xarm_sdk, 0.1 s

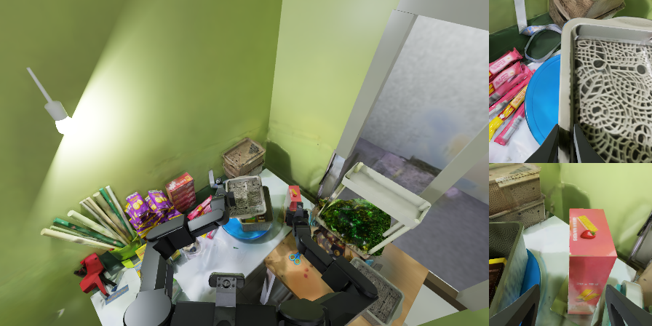R 560 -291 238, 93 4 -36, 5 -100 0, 58. L 563 48 311, 67 -11 -74, 12 -96 25, 12. Camera -108 -43 1290, 68 1 -73, 3 -100 1
right.set_servo_cartesian([560.1, -290.7, 238.3, -179.3, -68.9, 2.0])
right.set_gripper_position(489)
left.set_servo_cartesian([563.0, 47.7, 310.9, 161.5, -39.1, 19.0])
left.set_gripper_position(100)

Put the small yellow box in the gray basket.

right.set_servo_cartesian([554.7, -311.1, 229.6, -179.8, -70.5, 1.9])
right.set_gripper_position(497)
left.set_servo_cartesian([565.2, -5.5, 266.5, 162.3, -37.6, 19.0])
left.set_gripper_position(0)
